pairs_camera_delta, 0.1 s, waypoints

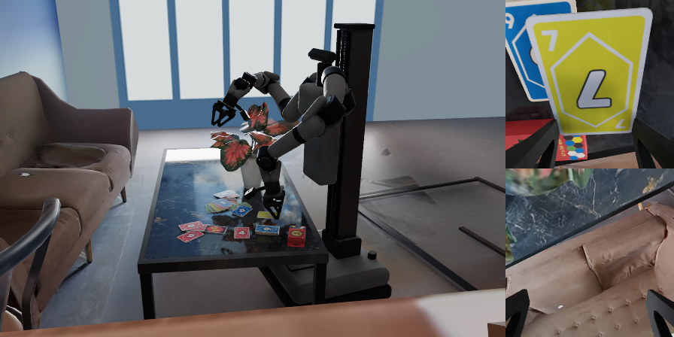R -151 -191 1973, -52 85 12, -20 2 -98, 89. L 93 168 1753, 19 92 33, 19 -37 91, 54. Camera 820, 0 -94 -34

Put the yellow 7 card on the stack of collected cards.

L: position x=-3 y=+1 z=-7 rotation rx=-1.0 ry=-0.6 rz=+0.5 grip=-4
